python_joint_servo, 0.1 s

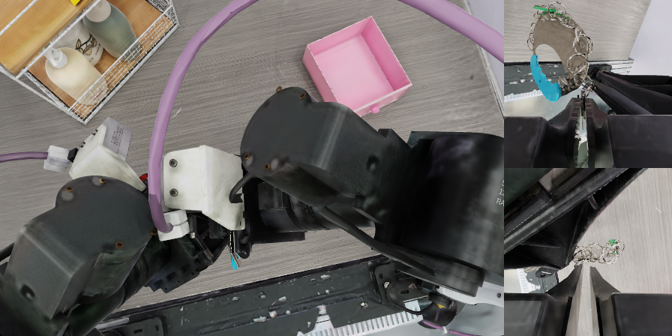R joints 55 92 115 -72 -17 -19, 175 14 348, 12 69 -72, 99 -16 1, 11. L joints -52 78 103 -77 2 -73, 156 43 351, 35 -50 -79, 23 -77 59, 4. Camera 141 5 764, 18 -4 -98, -22 -98 0
right.servo_j([0.967, 1.602, 2.016, -1.263, -0.294, -0.331])
right.gripper.move(0.011)
left.servo_j([-0.908, 1.369, 1.804, -1.347, 0.029, -1.275])
left.gripper.move(0.004)

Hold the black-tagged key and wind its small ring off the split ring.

right.servo_j([0.962, 1.582, 2.014, -1.281, -0.295, -0.331])
left.gripper.move(0.000)
